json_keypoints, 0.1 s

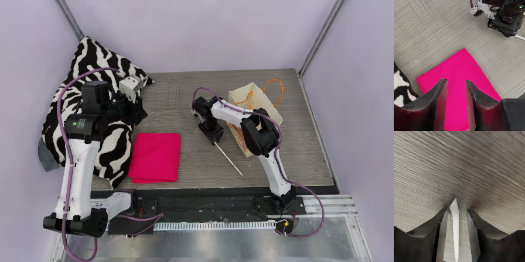R 311 -53 13, 0 0 -100, 56 -83 0, 24. L 265 215 339, 68 -49 -55, -58 -82 1, 23. Camera -170 9 952, 50 2 -87, -1 -100 -3
{"right": {"points": [310.7, -53.1, 132.8, 298.6, -34.6, 12.8, 323.4, -70.7, 12.7]}, "left": {"points": [184.0, 274.0, 405.1, 252.7, 198.1, 338.9, 277.4, 232.9, 338.4]}}

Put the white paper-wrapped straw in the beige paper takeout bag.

{"right": {"points": [310.5, -52.3, 130.8, 298.8, -33.5, 10.9, 322.9, -69.2, 10.7]}, "left": {"points": [183.7, 273.9, 405.2, 252.1, 197.5, 339.1, 277.5, 233.2, 338.7]}}
